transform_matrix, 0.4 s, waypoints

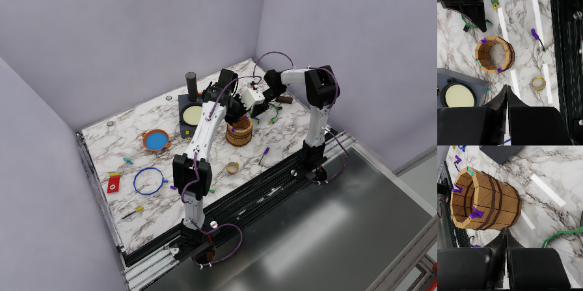R 340 -222 85, 17 87 -46, 67 -44 -59, 0. L 248 -54 250, 0 -65 -76, -98 15 -13, 0. Camera -183 311 940, 45 -29 -85, -54 -84 0
right matrix: 0.721 0.672 0.170 0.340 0.207 -0.443 0.872 -0.222 0.662 -0.593 -0.459 0.085; gripper: 0.000
left matrix: -0.196 -0.981 0.000 0.248 -0.743 0.149 -0.653 -0.054 0.640 -0.128 -0.758 0.250; gripper: 0.000

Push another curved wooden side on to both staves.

right matrix: 0.750 0.647 0.136 0.340 0.240 -0.459 0.856 -0.207 0.616 -0.609 -0.500 0.062
left matrix: -0.058 -0.995 0.077 0.259 -0.703 -0.014 -0.711 -0.005 0.709 -0.095 -0.699 0.218
